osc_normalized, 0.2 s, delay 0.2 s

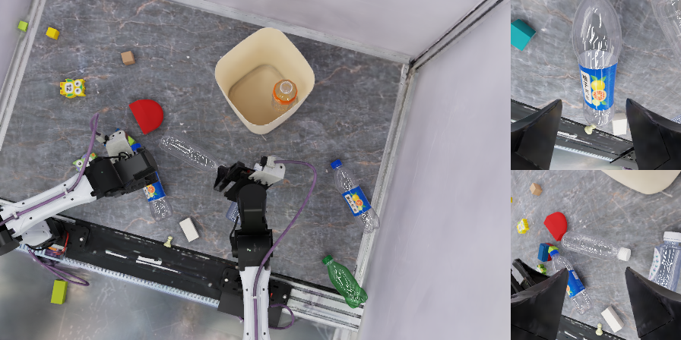R 297 -167 220, 71 36 -60, -3 -84 -55, 66. L 211 82 104, 19 7 -98, 59 -80 6, 74. Camera 245 -237 1382, 6 2 -100, 27 -96 0

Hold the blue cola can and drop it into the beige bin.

[-0.001, 0.005, 0.004, 0.008, 0.013, -0.002, -0.54, -0.005, -0.034, -0.013, 0.002, 0.025, 0.010, -0.70]
